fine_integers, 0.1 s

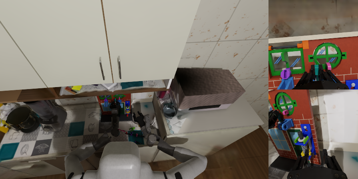R 504 -75 210, 91 41 -4, 39 -90 -16, 34. L 573 98 299, 96 4 27, 5 -100 -1, 10. Camera -78 -32 1231, 63 -2 -77, -1 -100 2
50405,-7518,20970,-20055,-2543,-18520,3412,57327,9814,29895,-18729,-295,-24674,1029

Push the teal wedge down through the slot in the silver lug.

50405,-7532,20953,-20072,-2567,-18515,3388,57315,9903,29008,-18765,-264,-24594,0
